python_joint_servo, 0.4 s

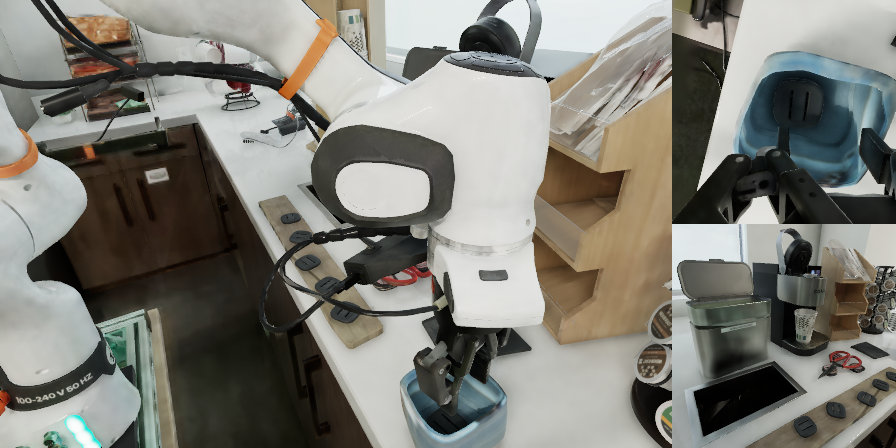R joints -32 7 -3 -130 2 137 38, 435 -308 79, 1 0 -100, 96 26 0, 51. Camera 206 -551 478, 32 81 -49, 91 -42 -9
arm.servo_j([-0.563, 0.115, -0.055, -2.264, 0.031, 2.399, 0.657])
arm.gripper.move(0.051)

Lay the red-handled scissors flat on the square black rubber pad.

arm.servo_j([-0.464, 0.006, 0.004, -2.306, 0.014, 2.322, 0.888])
